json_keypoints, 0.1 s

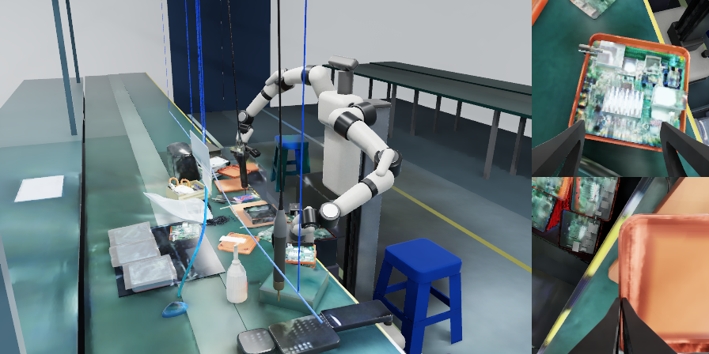R 260 -526 83, 4 -3 -100, 85 53 2, 2. L 338 345 89, -19 -59 -78, -95 30 0, 59. Camera 917 1635 848, -32 -88 -34, -94 34 0
{"right": {"points": [254.9, -522.4, 203.2, 250.4, -531.4, 83.1, 268.9, -519.8, 83.5]}, "left": {"points": [360.8, 416.1, 183.3, 300.7, 357.0, 89.3, 375.9, 333.3, 89.1]}}

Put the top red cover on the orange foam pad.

{"right": {"points": [278.6, -523.3, 186.3, 270.9, -530.2, 66.4, 287.5, -519.1, 66.3]}, "left": {"points": [362.1, 397.7, 178.8, 294.9, 348.9, 83.3, 367.4, 314.2, 83.9]}}
